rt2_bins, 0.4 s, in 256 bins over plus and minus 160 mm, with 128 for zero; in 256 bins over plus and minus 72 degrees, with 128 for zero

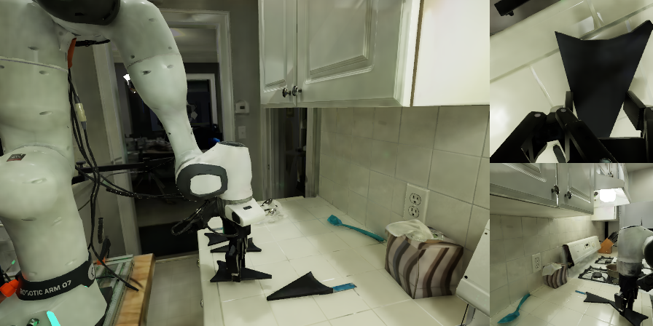R 384 31 36, 0 0 -100, 43 90 0, 55. Camera 282 -526 462, 22 95 -23, 97 -24 -4

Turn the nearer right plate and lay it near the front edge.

0 128 129 113 128 128 147 214
